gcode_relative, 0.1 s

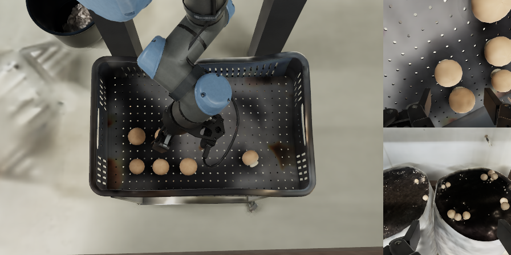R 377 -306 1372, 84 4 -54, 3 -100 -1, 88. L -416 89 717, -10 41 -91, -91 33 25, 64. Camera -626 -3 1892, 19 1 -98, -1 -100 -1

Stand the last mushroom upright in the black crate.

T1 G91 G1 X0.0 Y0.0 Z0.0 A0.0 B0.0 C0.0 S87.6
T2 G91 G1 X0.6 Y0.5 Z0.0 A0.4 B-1.0 C1.5 S64.0
